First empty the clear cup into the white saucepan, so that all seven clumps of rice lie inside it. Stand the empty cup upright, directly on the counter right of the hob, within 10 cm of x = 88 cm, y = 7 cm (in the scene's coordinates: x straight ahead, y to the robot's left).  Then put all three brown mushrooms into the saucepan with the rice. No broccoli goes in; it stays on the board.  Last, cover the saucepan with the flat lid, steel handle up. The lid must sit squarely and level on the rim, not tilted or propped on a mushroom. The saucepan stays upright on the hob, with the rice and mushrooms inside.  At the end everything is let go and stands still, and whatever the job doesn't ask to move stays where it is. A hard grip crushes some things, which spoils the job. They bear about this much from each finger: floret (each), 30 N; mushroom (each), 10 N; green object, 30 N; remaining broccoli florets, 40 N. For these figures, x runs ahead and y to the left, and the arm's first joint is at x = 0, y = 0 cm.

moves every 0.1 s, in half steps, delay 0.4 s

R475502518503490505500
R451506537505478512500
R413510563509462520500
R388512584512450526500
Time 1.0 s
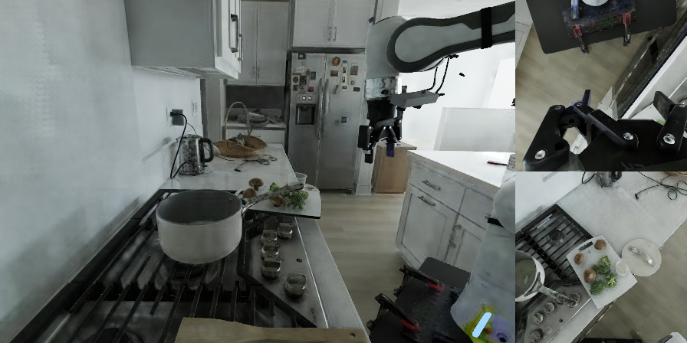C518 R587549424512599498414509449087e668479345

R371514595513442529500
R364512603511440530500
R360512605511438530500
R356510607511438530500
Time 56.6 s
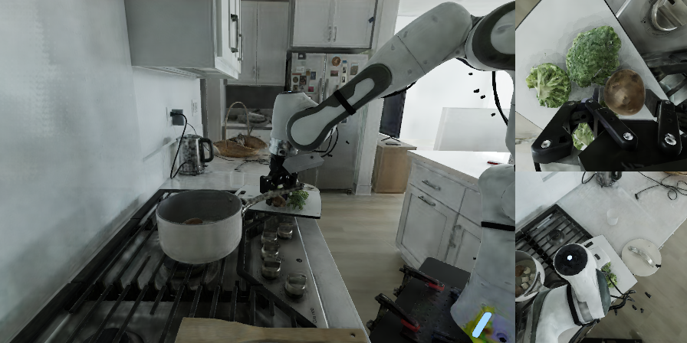C518 R519591446495599510421502438064e616476385

R499502494
R499502494
hold
hold
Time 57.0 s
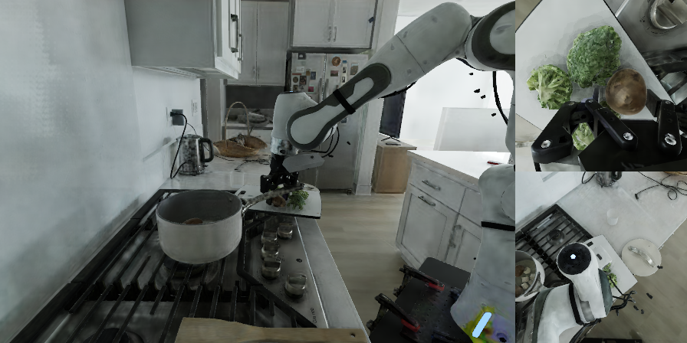C518 R519591446494599509420500440064e617476385

hold
hold
hold
R500498500500500500489
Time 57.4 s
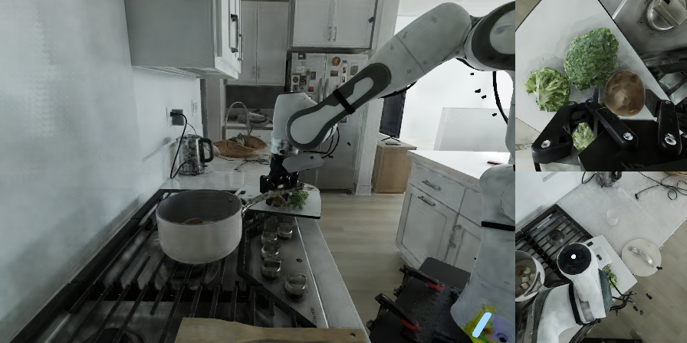C518 R519591445494599508419500441064e617476386

R500498500500500500489
R500498500500500500491
hold
hold
hold
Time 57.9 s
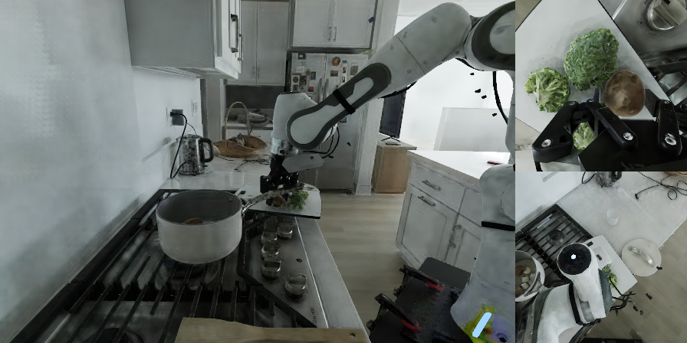C518 R519591445494599508419500441058e617476386

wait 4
R500476500
R500452500
R497412497500498500500
R495382493
R472370474500488497500
R451372456501480496500
R419400432502470494500
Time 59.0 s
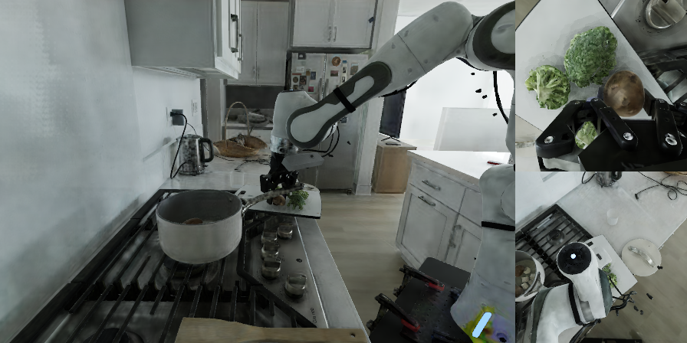C518 R518589446493599508419499441053e618476385

R395428420502460494500
R377450413504456493500
R367464415504454493500
R362470416502452491500
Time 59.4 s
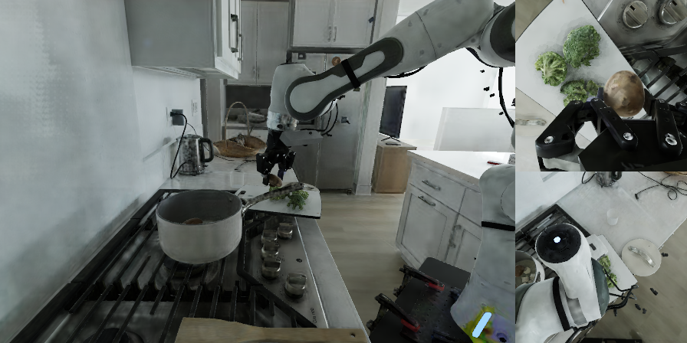C518 R513571441491599507422497438053e621474383

R356470416501452493500
R355468415498452493500
R352464415499452494500
R372470429499458494500
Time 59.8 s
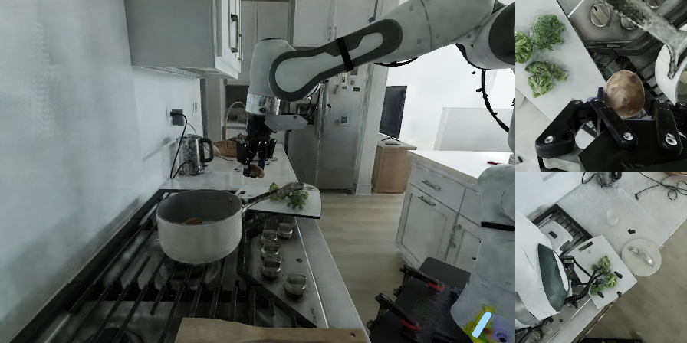C518 R497560426490599506435498424053e616476382

R388476443499466494500
R425490468499476494500
R452498489501484496500
R472502500501490496500
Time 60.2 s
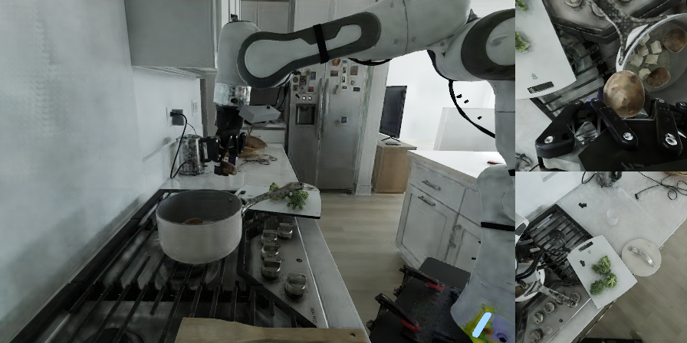C518 R478555412490599504453499412053e603482382

R486502501501492496500
R492502501501492496500
R494502501500494497500
R494504501
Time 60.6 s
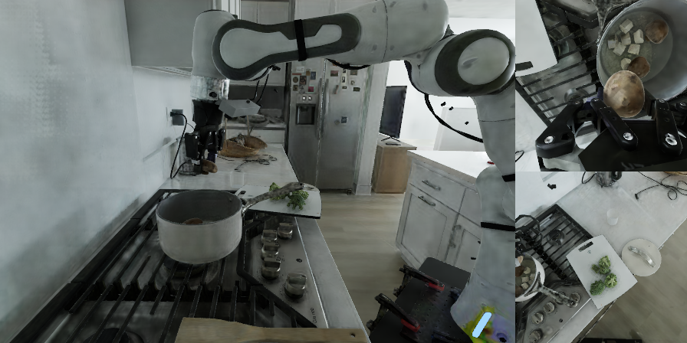C518 R468552407490599503462499408053e593489382

R494504501
hold
hold
hold
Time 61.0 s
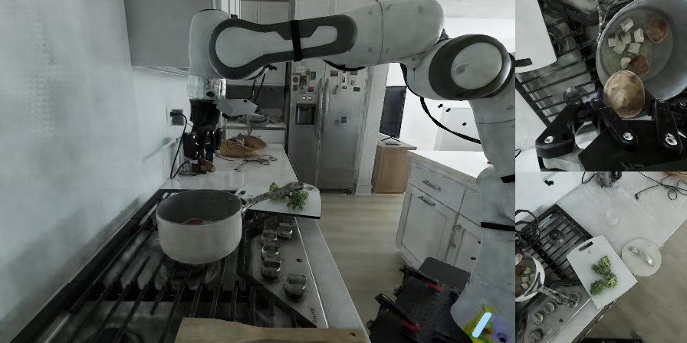C518 R467552407491600503464499407053e591491382

hold
R504498498
hold
hold
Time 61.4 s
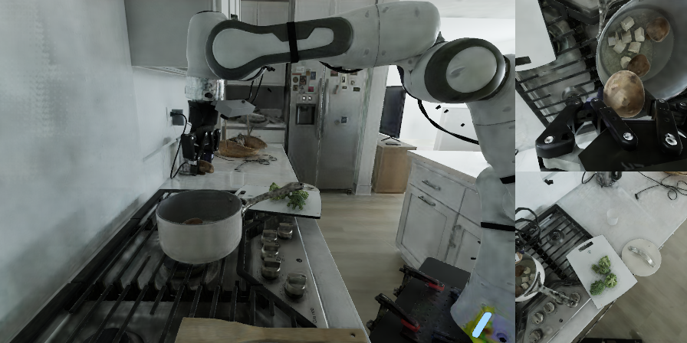C518 R466553407492600502465499406053e590492382

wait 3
R508500494501484498500
R512500489500470497500
R518502481501448496500
R523502475502432494500
R528502469501422493500
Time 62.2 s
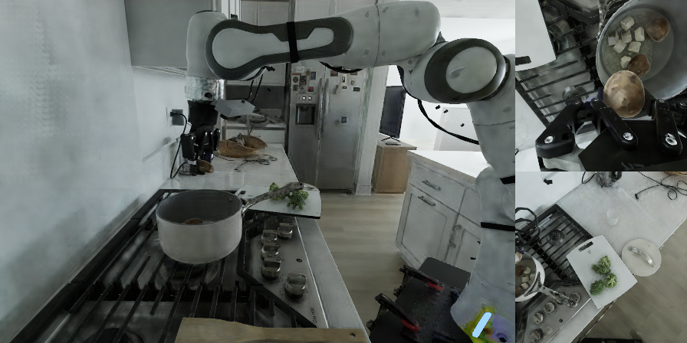C518 R466553407492600503466500406053e590492382

R531502469501416493500
R532502474501414493500
R532502477502414494500
R532506480502416494500
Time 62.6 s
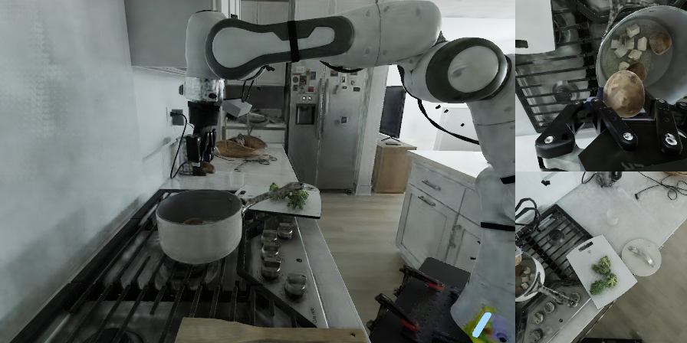C518 R467553404493600502490501401053e590492382

R534510481504416495500
R531544484504426495500
R529576487505434497500
R519608495505456497500
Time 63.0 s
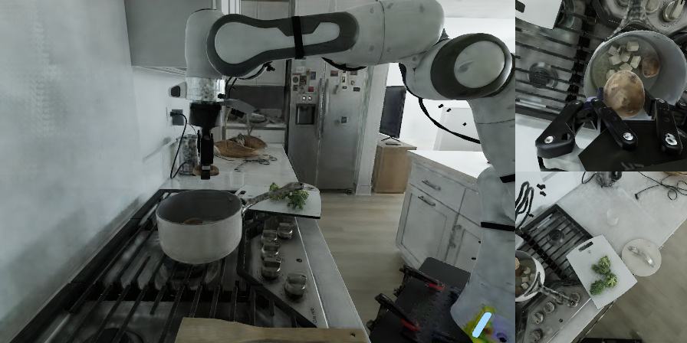C518 R470554399496600498532500405053e591491382

R510628501504474501500
R505628504505486504500
R501620506505492504500
R499594507505494504500
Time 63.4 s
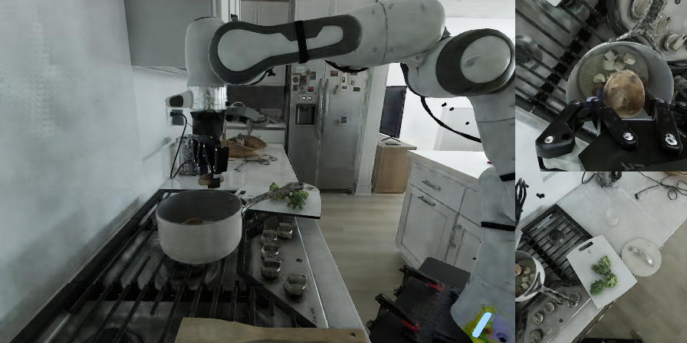C518 R474560396501600497563498423053e592490382

R496568505503496505500
R493538505503496505500
R491516505503496505500
R491504505503496505500
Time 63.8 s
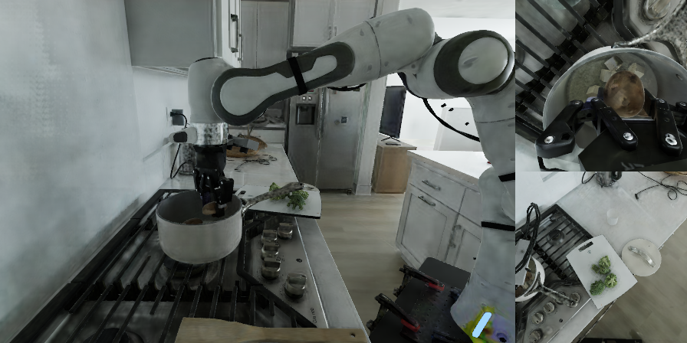C518 R476578395502600498568497427053e592490382

R489502504503496505500
R491502505503496505500
R491502505503496505500
R493502505503498505500
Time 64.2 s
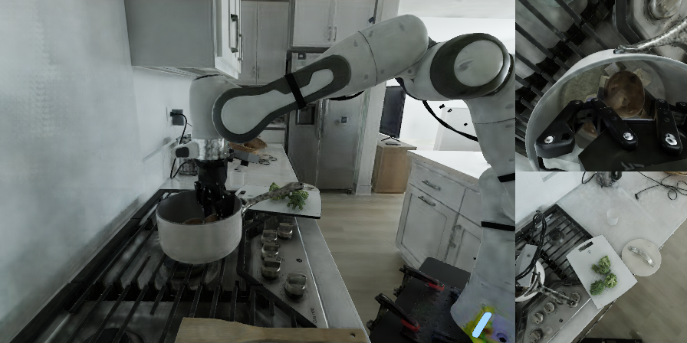C518 R476585395503600498569497427053e591491383

R496502502
hold
hold
hold
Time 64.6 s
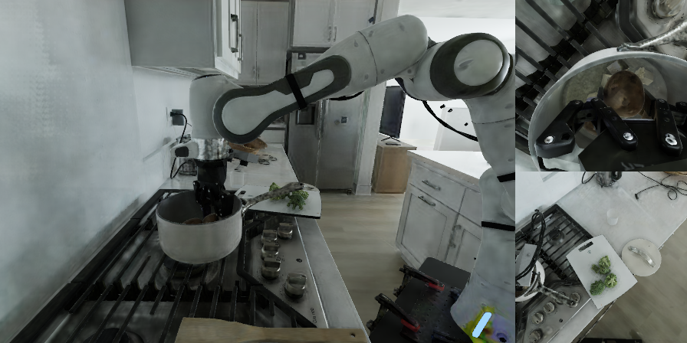C518 R475585396501600499570498428053e591491383

hold
hold
R503498500
hold
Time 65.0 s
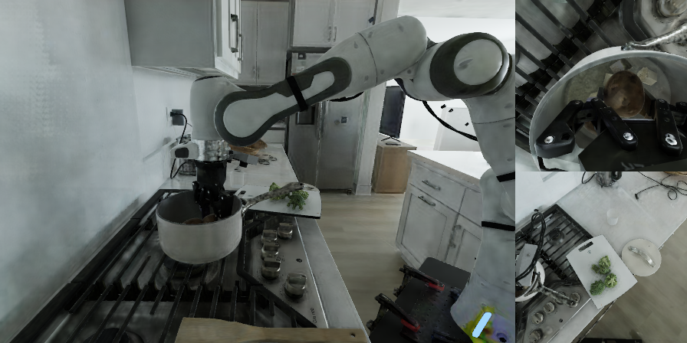C518 R475585396500600500570500429053e591491384

hold
hold
hold
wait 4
R499500502500500500508
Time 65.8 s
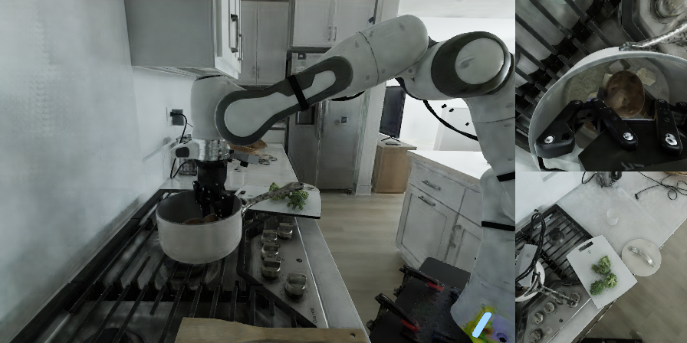C518 R475585396500600500570500429053e591491384

R499500502500498500508
R499500502500498500506
hold
hold
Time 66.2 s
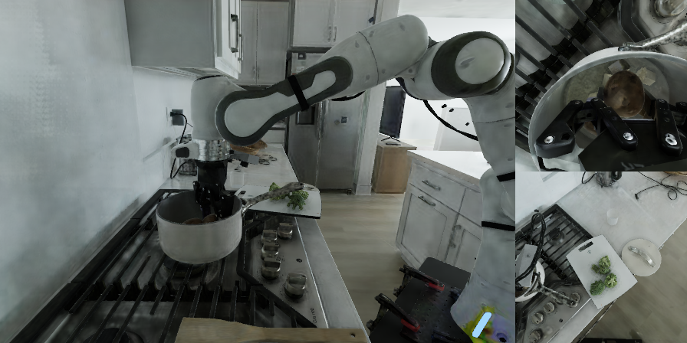C518 R475585396500600500570500428054e592491384

hold
hold
hold
hold
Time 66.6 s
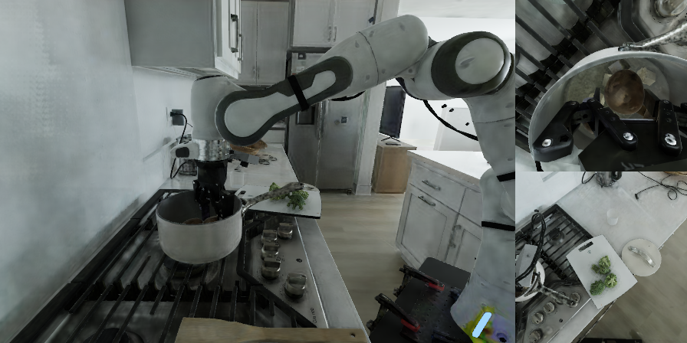C518 R475585396500600500570500428061e592491383

hold
R499464502
R499430502
R502374501
R506332499
R527334536497508497500
R546356570497516497500
R569418615495524496500
R584470643494530498500
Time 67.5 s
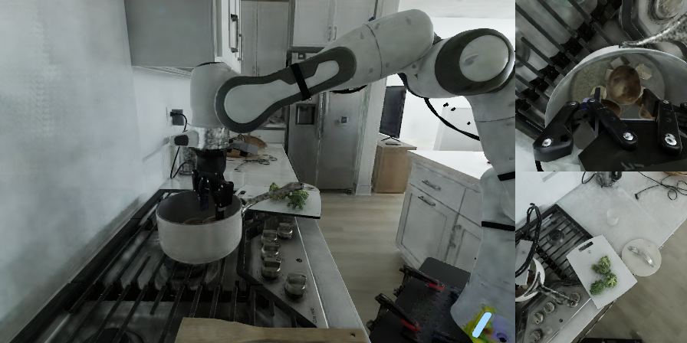C518 R474575397499600501570501428061e593489383

R595512652493532496500
R603532648491532498500
R604542641492530501500
R602542637492528504500
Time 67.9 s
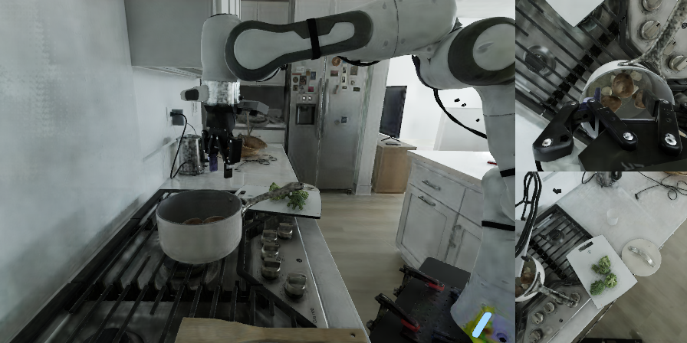C518 R480554409498600502564503423061e600485385

R603544633493526505500
R603544633493524505500
R600546633493524505500
R597546633493524505500
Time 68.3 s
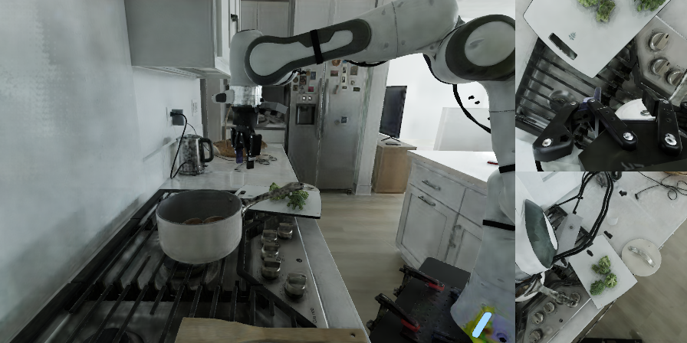C518 R495557436500600502550502414061e606482390

R594546634495524506500
R590546635495524506500
R588546638495524506500
R582550642495524506500
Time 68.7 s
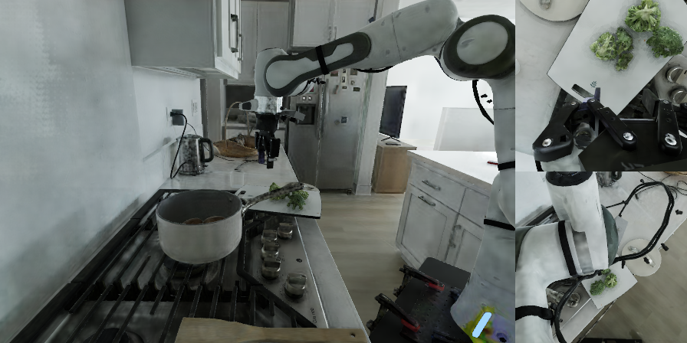C518 R511564460500600501538501408061e611481394

R578554646495524506500
R575554651496524505500
R556546633496522505500
R539538613496518505500
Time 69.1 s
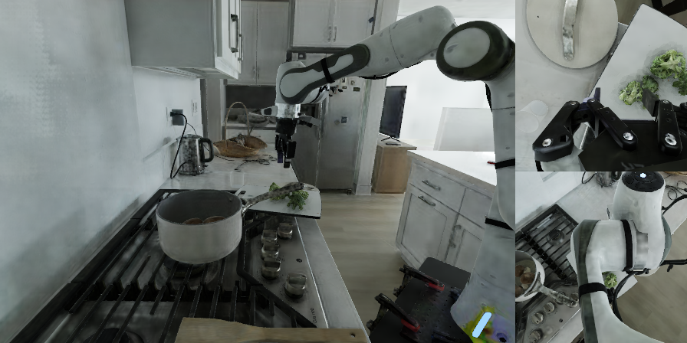C518 R528570482499600501526501403061e614481400

R508526569496510505500
R488514537496504505500
R476506514
R475502505
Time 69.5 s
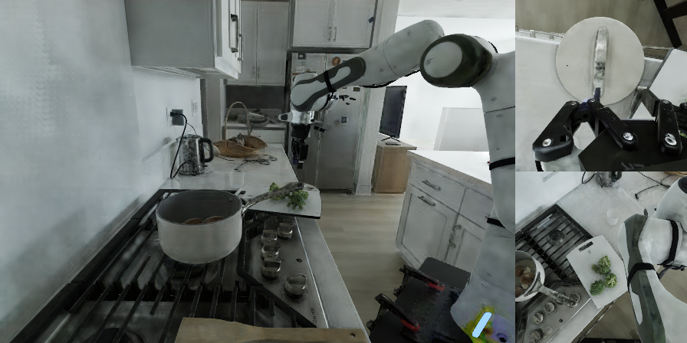C518 R545577505498600501512501401061e614485408

R477502502
R479504500
R483506499
R488506498
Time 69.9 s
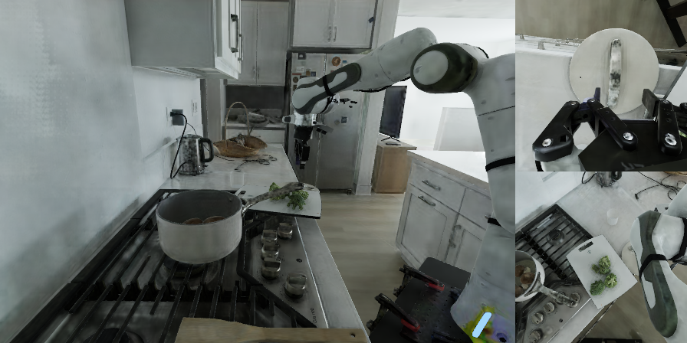C518 R546579510498600501510501401061e613487412

R494502498
hold
R501496498
R504496498
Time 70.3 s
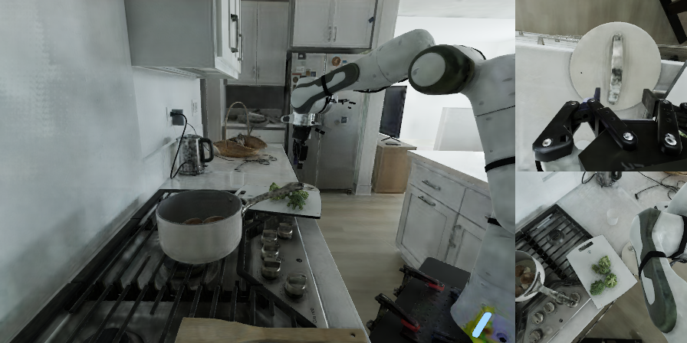C518 R544579510496600500510501401061e613488412

R504498498
R504500498
R504500498
R504500498
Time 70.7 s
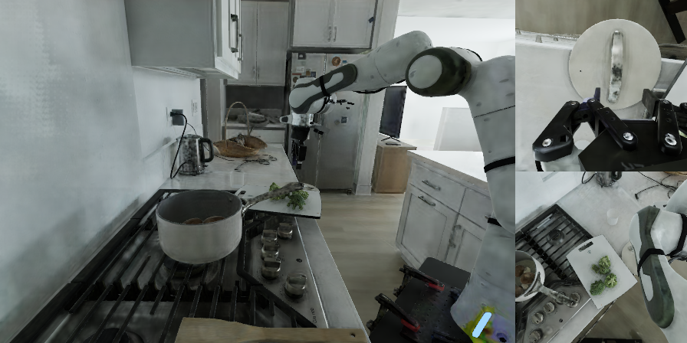C518 R543579510496600499511500401061e612489413

R504500498
R504500498
R504524498500500500485
R506546499500500500485
R506576499500500500487
R502596504
R499598507
R496592507
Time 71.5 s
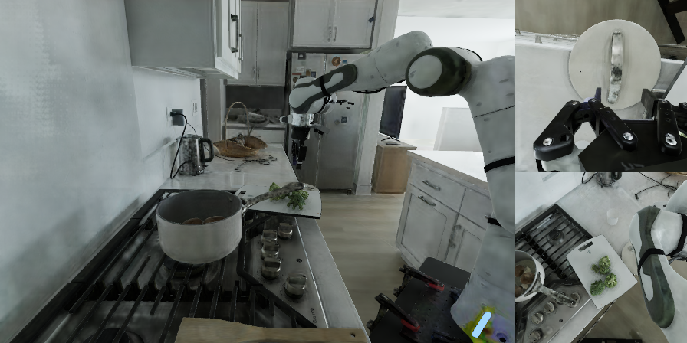C518 R543580510497600499511499401054e612489413

R495570506
R495550506
R493526505505500504500
R493512505503500505500
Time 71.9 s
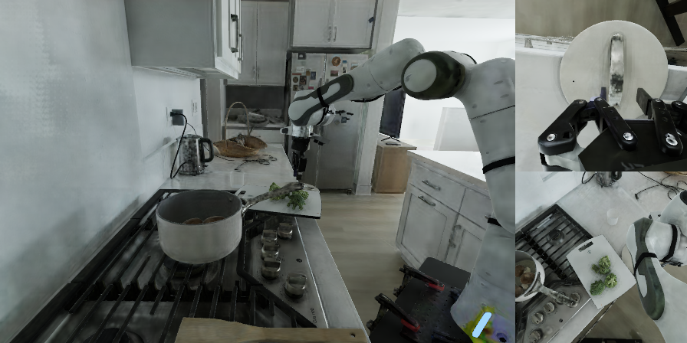C518 R544592509498600498511498401045e610491415

R493504505503500505500
R493504505
R493504505
R493504505
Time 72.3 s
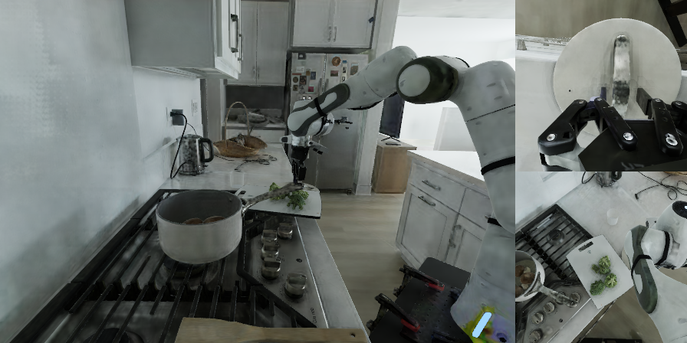C518 R545599509498600498511498401045e609493417

R496504502
R497502500
hold
hold
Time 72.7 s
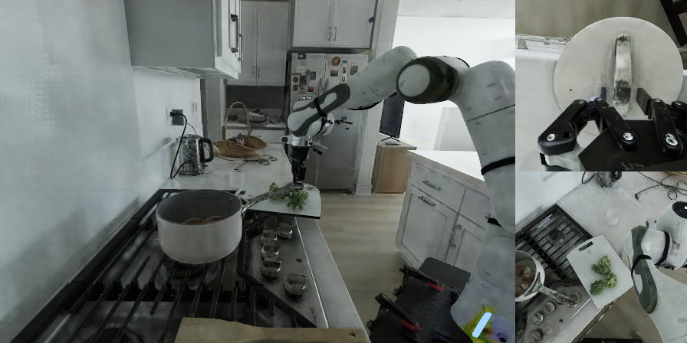C518 R544600510497600499511499401045e609493417

hold
hold
hold
hold
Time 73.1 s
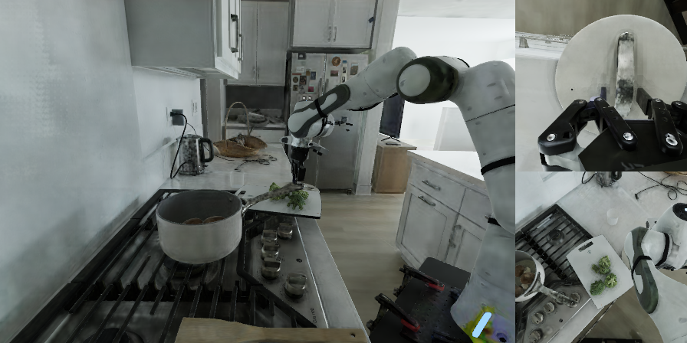C518 R544600510496600499511500401045e609493417

hold
hold
hold
hold
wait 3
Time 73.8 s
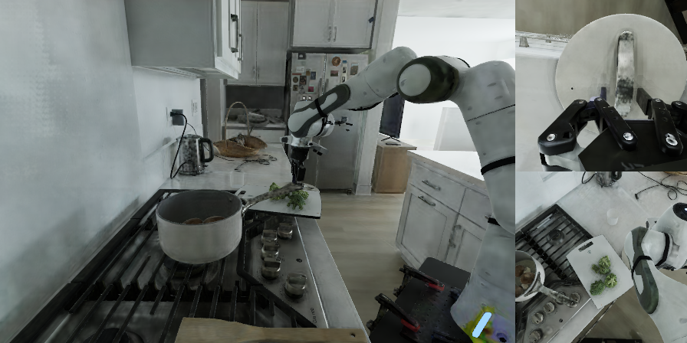C518 R544600510496600499511500401045e609493417

hold
R500500500500500500460
R500500500500500500460
R500500500500500500460
R500500500500500500466
R500500500500500500475
R500500500500500500477
R500500500501500498477
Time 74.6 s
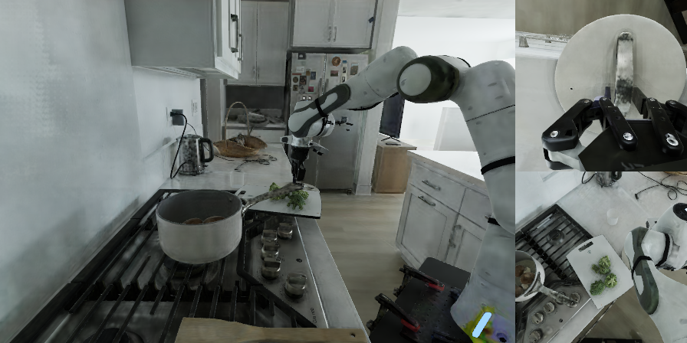C518 R544600510496600499511500401029e609493417

R500500500500500500477
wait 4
R502490510
R505478519
R504438524
R504400527
R489364504
R478344479
R453358432500502500490
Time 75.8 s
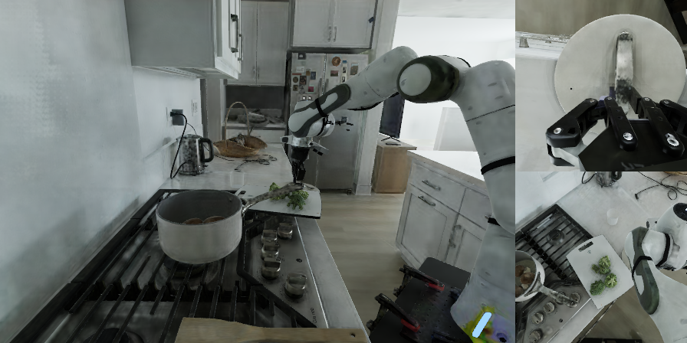C518 R544600510496600499510500401022e610493417

R432378394502506501490
R417402365502508501490
R413418349500510500490
R421424345501510498490
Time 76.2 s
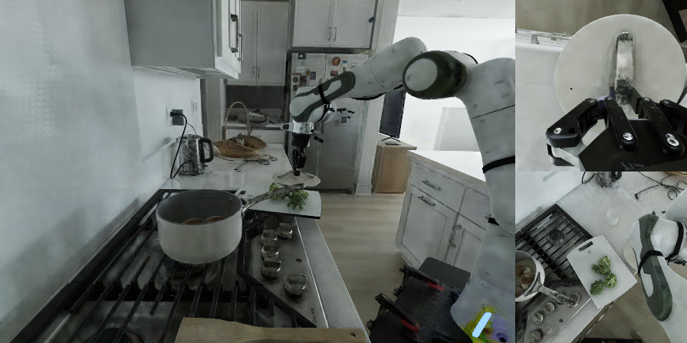C518 R543584510494600499511499401022e612490414

R425422349501512498490
R430420353503512500490
R430418356503512500490
R429420357504512501490
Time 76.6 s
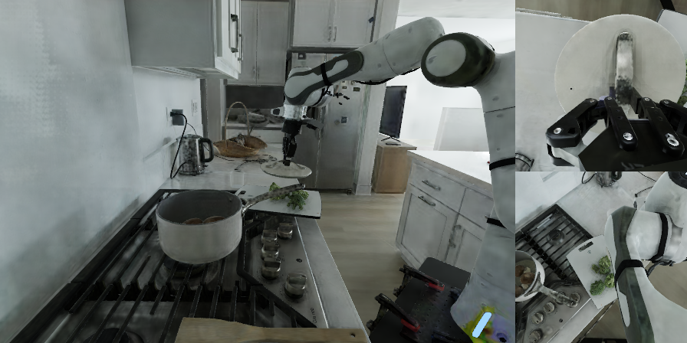C518 R528570491491600498510499401022e614484405

R428424359504512501490
R425432359504512501490
R424438361503512500490
R421448364503512500490
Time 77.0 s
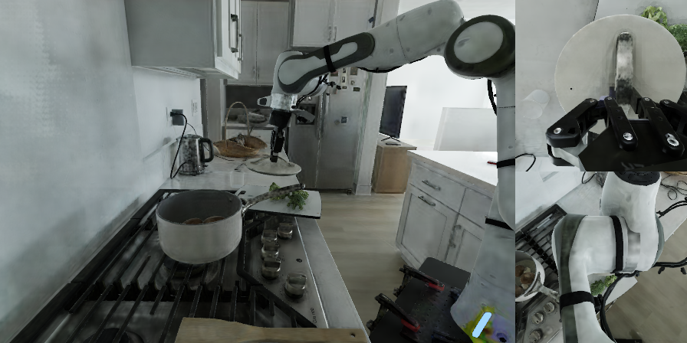C518 R514560468488599497508498400022e616479396

R417454365504512501490
R412462369504512501490
R406466372503512503490
R402474374503512503490
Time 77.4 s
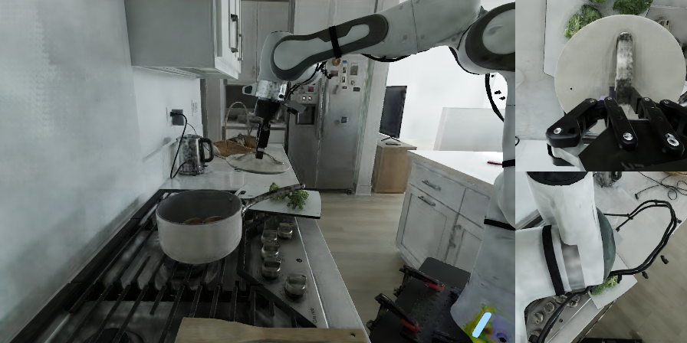C518 R501552444486599497506498400022e617477389

R394482377503512503490
R388490378503512503490
R383492378505512504490
R391510396505510504490
